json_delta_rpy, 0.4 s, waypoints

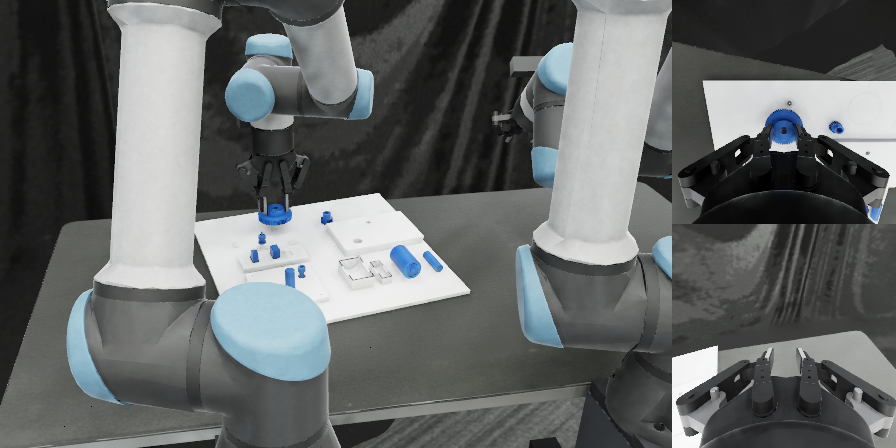R 520 -266 190, 75 -18 -64, -22 -97 1, 34. L 594 171 62, 0 0 -100, 14 -99 0, 31. Camera -603 313 661, 86 -19 -47, -21 -98 0

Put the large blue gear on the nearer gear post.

{"right": {"position": {"x": 0.1, "y": 0.0, "z": 0.0}}, "left": {"position": {"x": -0.8, "y": 0.1, "z": -4.9}, "rotation": {"roll": 0.1, "pitch": 0.1, "yaw": 0.0}, "grip": 0.00}}
